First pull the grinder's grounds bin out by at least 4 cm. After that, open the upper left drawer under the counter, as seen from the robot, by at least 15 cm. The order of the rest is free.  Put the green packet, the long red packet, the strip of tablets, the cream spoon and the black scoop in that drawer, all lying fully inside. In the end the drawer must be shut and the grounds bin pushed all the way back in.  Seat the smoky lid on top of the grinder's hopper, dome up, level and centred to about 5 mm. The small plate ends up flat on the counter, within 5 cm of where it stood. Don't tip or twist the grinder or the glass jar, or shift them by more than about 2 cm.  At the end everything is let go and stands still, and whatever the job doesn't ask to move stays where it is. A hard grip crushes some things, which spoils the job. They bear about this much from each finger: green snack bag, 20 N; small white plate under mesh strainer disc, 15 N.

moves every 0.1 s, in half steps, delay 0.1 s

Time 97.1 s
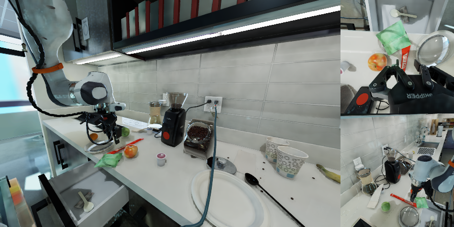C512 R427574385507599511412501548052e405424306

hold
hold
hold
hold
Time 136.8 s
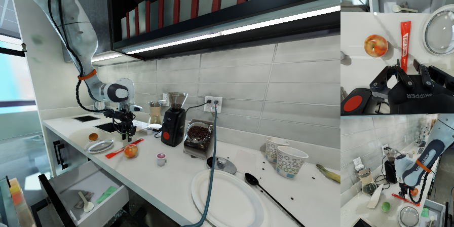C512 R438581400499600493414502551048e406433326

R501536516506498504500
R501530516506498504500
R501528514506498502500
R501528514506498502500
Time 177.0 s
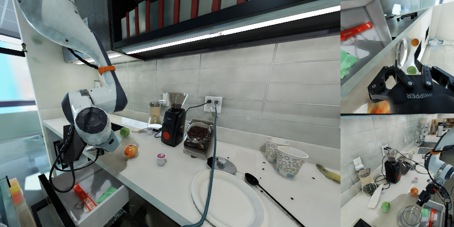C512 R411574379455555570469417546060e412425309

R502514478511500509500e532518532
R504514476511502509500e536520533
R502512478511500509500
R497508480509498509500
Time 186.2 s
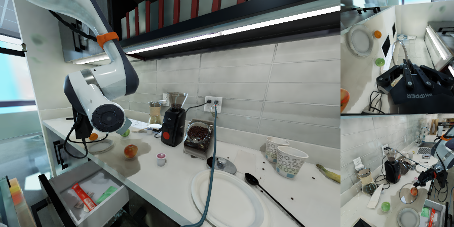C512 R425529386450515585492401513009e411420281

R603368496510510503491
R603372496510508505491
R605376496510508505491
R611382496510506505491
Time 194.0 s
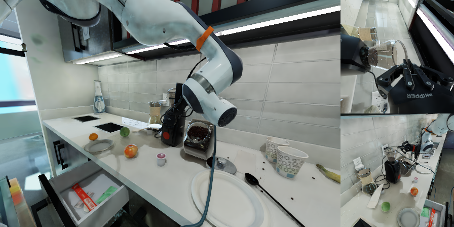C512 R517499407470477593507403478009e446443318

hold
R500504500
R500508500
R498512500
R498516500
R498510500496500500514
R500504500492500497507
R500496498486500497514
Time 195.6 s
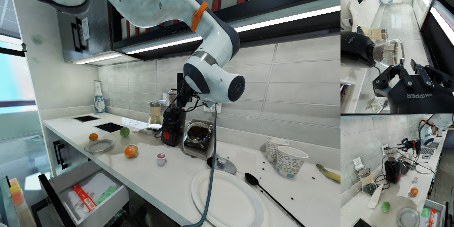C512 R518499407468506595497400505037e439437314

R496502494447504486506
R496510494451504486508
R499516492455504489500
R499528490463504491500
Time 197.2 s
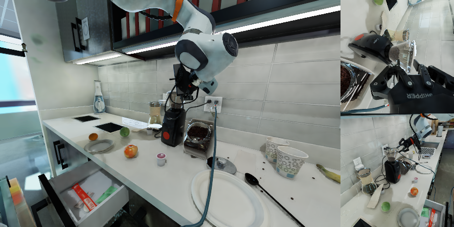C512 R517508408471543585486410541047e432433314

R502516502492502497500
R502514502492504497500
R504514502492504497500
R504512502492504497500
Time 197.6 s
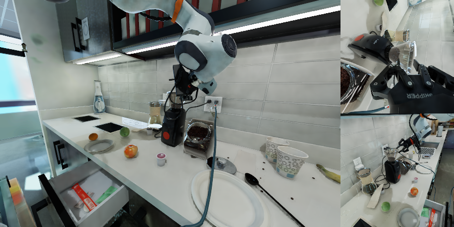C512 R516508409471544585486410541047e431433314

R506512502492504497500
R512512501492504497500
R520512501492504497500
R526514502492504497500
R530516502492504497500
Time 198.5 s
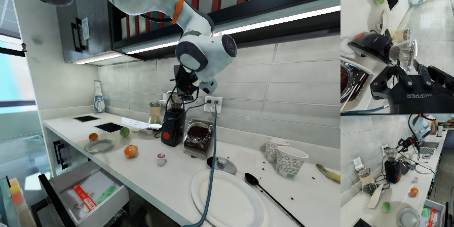C512 R518508410471544585485410542047e432434315

R530516502494504500500
R532516504494504502500
R526516504494504502500
R522516502494504502500
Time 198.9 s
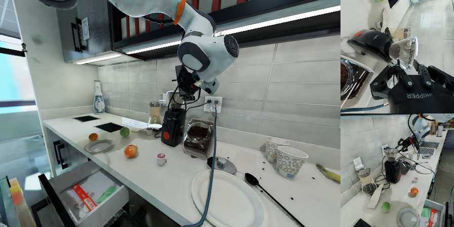C512 R520509411472545585484410542047e433435316

R518516501494504502500
R516516499494504502500
R514516499494504502500
R514516499494504502500
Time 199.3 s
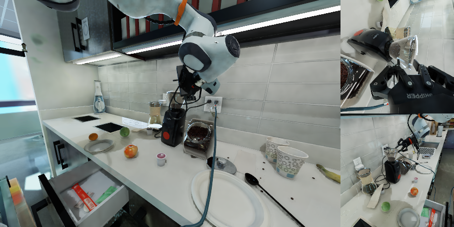C512 R521509411472545585485411542047e434436317

R510516499494502500500
R508516499
R506514498
R504514496
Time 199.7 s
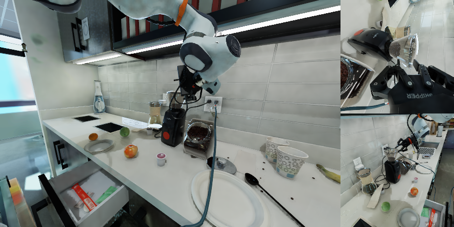C512 R522509411472545585486411543047e434436317

R504514496
R502514496
R502514496
R502514496
R502514496
R502514496
R502514496
R502514496
R497514492
R491514487
R483514485
R477514480
R470514478
R464514475
R456516473
R450516472
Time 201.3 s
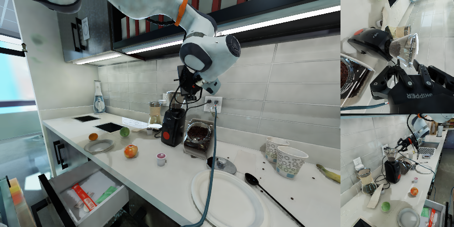C512 R522509411473546585486411543047e434436317

R450516472
R444516472
R440516472
R440516473
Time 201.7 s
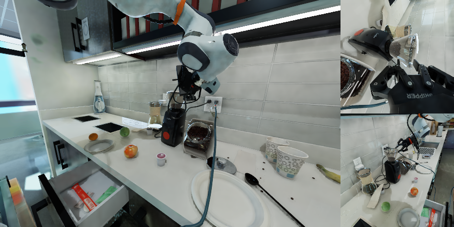C512 R521509411475546585487411544047e433434316

R436516475498494500500
R432516477498494500500
R432516477498494500500
R433516479498492498500
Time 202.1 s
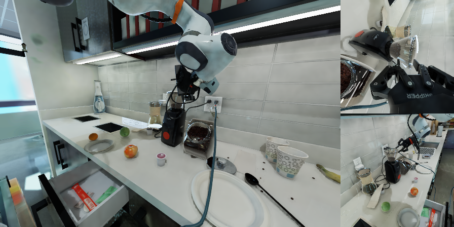C512 R520509410476546586488411544047e432433315

R439516479498492498500
R443516482498492498500
R445516482498492498500
R447516484498492498500
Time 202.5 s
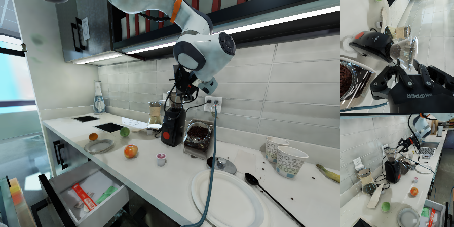C512 R519509409476545586488411544047e431433314

R447516484498492498500
R447516484498492498500
R447514484498492498500
R447514484498492498500
R447514484498492498500
R447514484496492498500
R447514484496492498500
R447514484496492498500
R447514484498490498500
R500500500500500500500
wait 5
R495496492500496500500
R491492483498494498500
R492492473498492498500
R491492465496490498500
R491496459498490498500
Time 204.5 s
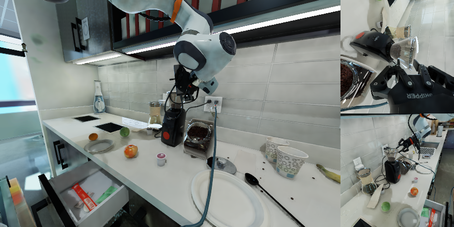C512 R519509408475546585488411545047e431433314

R493498459498492498500
R490496467500492498500
R486500477500492498500
R481502485502492496500
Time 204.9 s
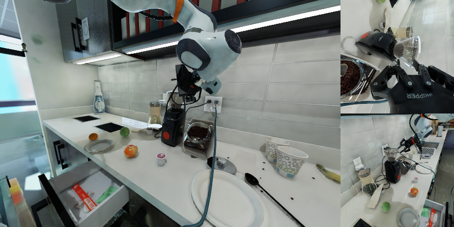C512 R521511404475548584488412546047e432433314

R479498488502492496500
R479492492504492498500
R476486496504492498500
R476482498504492498500
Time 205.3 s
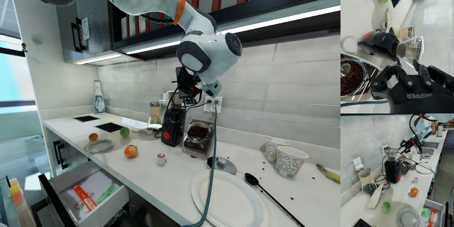C512 R521513404475549584488413547047e432434315

R476480500504492498500
R476480502504492496500
R476480504504492496500
R477480506504494496500
R477482506504494496500
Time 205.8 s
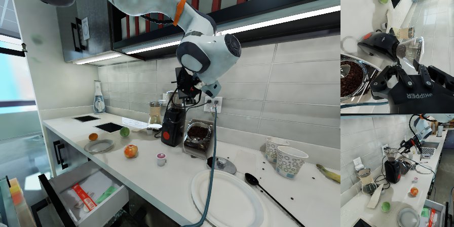C512 R520513405474549584488413547047e432434315

R479482507504494496500
R477482506504494496500
R477484506504494496500
R477484508504494496500
R477484508504494496500
R477484508504494496500
R477484508504494496500
R477484508504494496500
R477484508504494498500
R477484508504496500500
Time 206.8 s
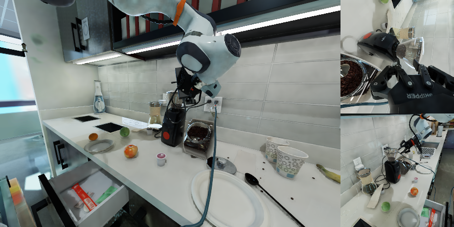C512 R520513405474548584486413546047e432434315

R479486507
R482490505
R486496499
R497500490
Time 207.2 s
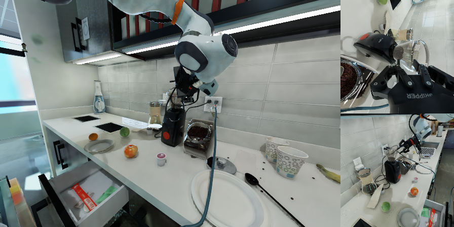C512 R516511408472547584485412544047e431433315

R512500479
R516500477
R515498481
R511500489
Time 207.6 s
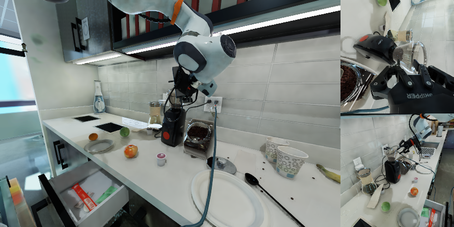C512 R517511406473547584486412545047e431433314

R504500496
hold
R498502504
R500502504
R500502504
R500502504
R500502504
hold
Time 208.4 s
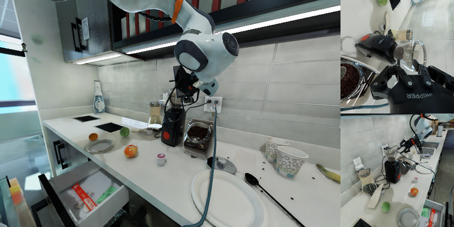C512 R517511405473547584486412545047e431432314

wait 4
R504500496
R505500492
R507500488
R507498484
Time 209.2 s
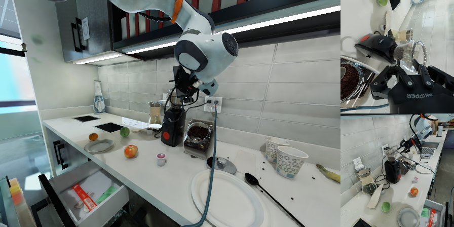C512 R517511405473547584486412545047e431432313

R510496475
R512494469
R511484463504498500500
R509474461506498502500
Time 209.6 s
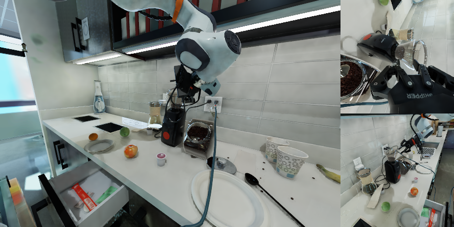C512 R519511402474548584486412546047e431432313

R506458468510498503500
R504444476512498503500
R499436490512498503500
R496430502512498503500
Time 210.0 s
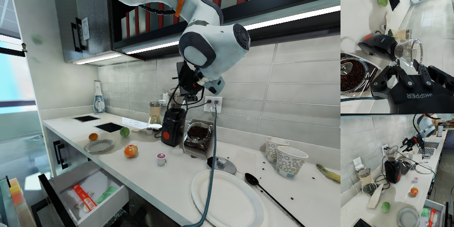C512 R520507398473545585487411543047e432431311

R496446504510498503500
R496462504506500504500
R498478502504500504500
R498484502
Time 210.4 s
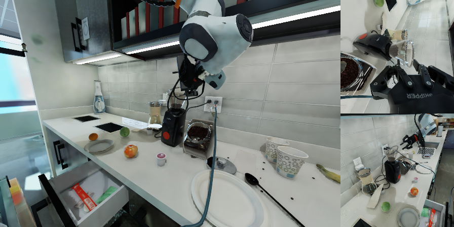C512 R520502399473542586486409540047e431430309

R498486502
R498486500
R500488500
R502490500
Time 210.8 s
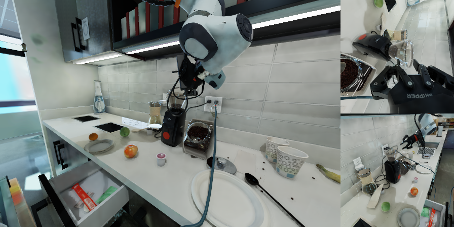C512 R520501399472542586487409540047e431430309

R502492500
R502496500
hold
hold
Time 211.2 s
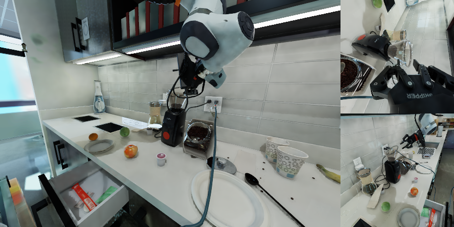C512 R520500399472541587487409539047e431430309

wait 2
R497500516
R492500529498500500500
R491500539496502498500
R491502545494502496500
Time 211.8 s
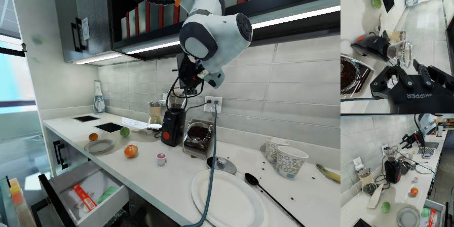C512 R518499401470541586488409539047e431430309

R497512536490504495500
R500522526488504493500
R505532514488504495500
R506538504490504495500
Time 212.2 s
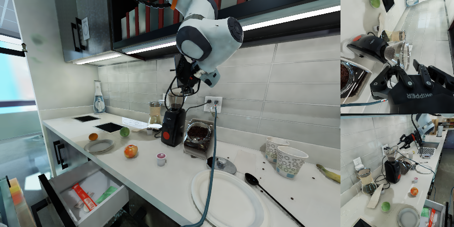C512 R517500406471543586487410541047e430430310

R506546498492502495500
R506550496492502495500
R506546496492502495500
R506542496494502494500
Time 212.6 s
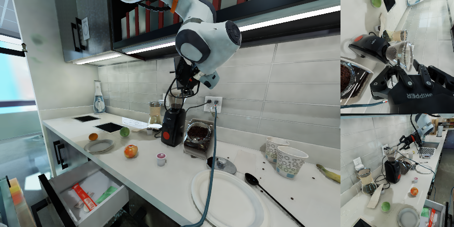C512 R517503406471544585488410543047e430431311

R506538496496502494500
R506536496496500494500
R506536498496500494500
R506534498498500494500
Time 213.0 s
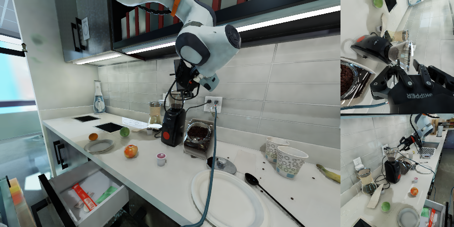C512 R517505406471545584488411544047e431432312

R506534498498502494500
R506530498498502494500
R506526498500502494500
R508522501501502492500
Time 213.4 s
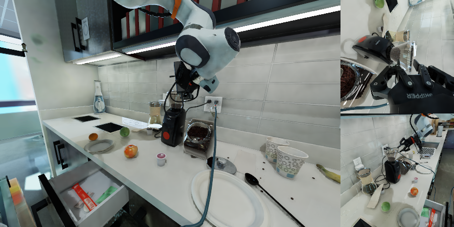C512 R517507406471546584488411544047e431432313

R508520501501502492500
R508520501500502494500
R508520501500502494500
R506518500
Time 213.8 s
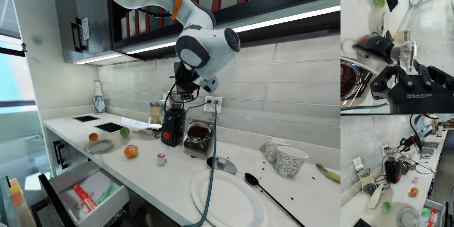C512 R517508406472546584487411544047e431432313

R504514500
R502506500
hold
hold
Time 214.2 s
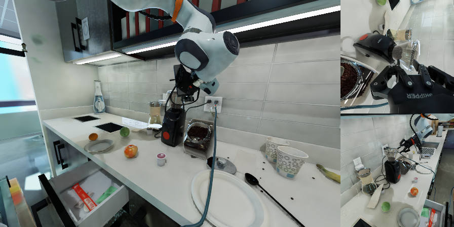C512 R518510406473546585486411544047e431432313

hold
R498502502
R498506502
R496506504
R494506506
R492506505
R491506507
R489506507
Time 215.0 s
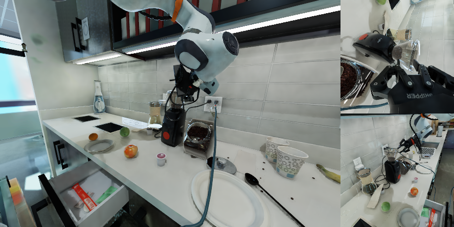C512 R518510406473546585486411544047e431432313

R490506505
R490506505
R487506507
R487506507
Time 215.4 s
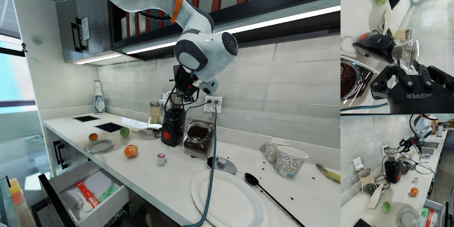C512 R518510406473546585486411544047e431432313

R487508507
R485508509
R485508509
R485508509
R485508509
R485508509
R485508509
R485508509
R485508509
R485508509
R485508509
R485508509
R485508509
R485508509
R485508509
R485508509
R487508507
R488506503
R490506501
R490504499
R492504497
R492504495
R492504493
R493504491
R493504491
R493504489
R493504489
R493504487
R493504487
R493504487
R493504487
R493504487
R493504487
R493504489
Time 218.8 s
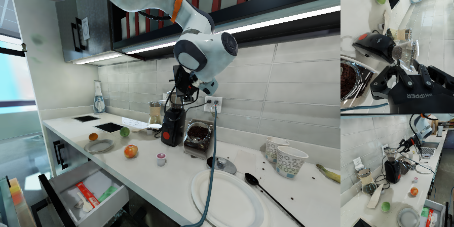C512 R517510406474546585486411543047e431432313

R495502492
R496502494
R496500496
hold
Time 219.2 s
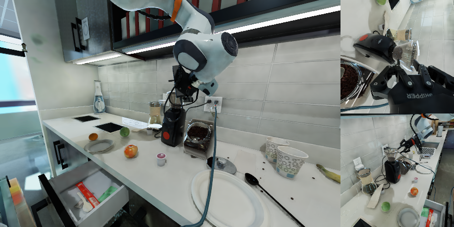C512 R517510405473545585486411543047e431432313

hold
hold
hold
hold
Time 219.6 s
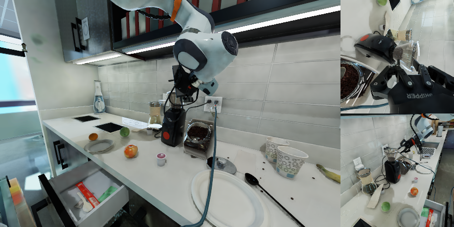C512 R517510405473546585486411544047e431432313

hold
R508490507502500502500
R517482511506500502500
R533482520510500505500
R550482530512500505500
R563484539516502505500
R571490545518502505500
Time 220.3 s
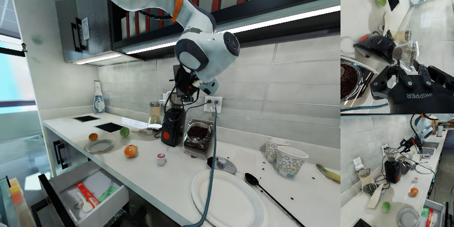C512 R519509405472544585486410542047e432433314

R566494551520502505500
R560496551520500505500
R553494544518500503500
R544494533514500503500
